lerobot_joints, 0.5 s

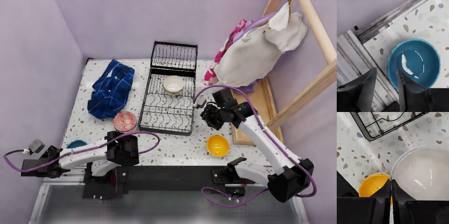R joints 26 62 57 -56 -12 -29, 204 -181 157, 32 39 -86, 84 -53 7, 3. L joints 99 46 29 -41 35 29, 56 494 86, 50 51 -70, 81 -57 16, 34. Camera -178 4 944, 49 0 -87, 0 -100 0
{"right_j1.pos": 26.2, "right_j2.pos": 62.4, "right_j3.pos": 57.3, "right_j4.pos": -56.4, "right_j5.pos": -11.5, "right_j6.pos": -29.2, "right_grip.pos": 4, "left_j1.pos": 98.6, "left_j2.pos": 45.6, "left_j3.pos": 28.6, "left_j4.pos": -40.9, "left_j5.pos": 35.1, "left_j6.pos": 29.0, "left_grip.pos": 40}

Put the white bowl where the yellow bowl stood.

{"right_j1.pos": 24.2, "right_j2.pos": 64.5, "right_j3.pos": 39.7, "right_j4.pos": -35.1, "right_j5.pos": -15.7, "right_j6.pos": -34.0, "right_grip.pos": 0, "left_j1.pos": 98.6, "left_j2.pos": 45.6, "left_j3.pos": 28.6, "left_j4.pos": -40.9, "left_j5.pos": 35.1, "left_j6.pos": 29.0, "left_grip.pos": 40}
